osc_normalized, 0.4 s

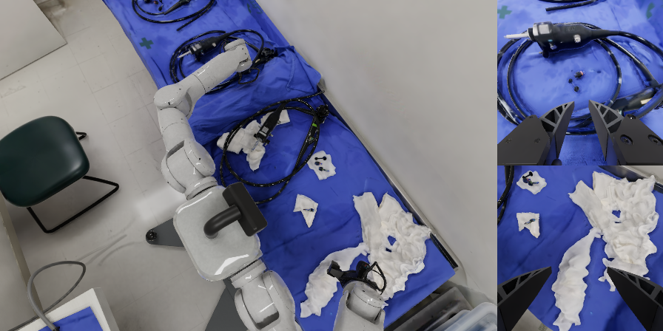R 288 -298 167, 34 22 -91, 53 -85 -1, 89. L 375 669 83, 6 47 -88, 99 -10 1, 33. Camera 0 -128 1301, 16 27 -95, 86 -51 0

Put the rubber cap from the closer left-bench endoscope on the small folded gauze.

[0.000, 0.000, 0.000, 0.000, 0.000, 0.000, -1.00, -0.020, 0.066, -0.167, 0.003, -0.009, 0.013, 0.24]
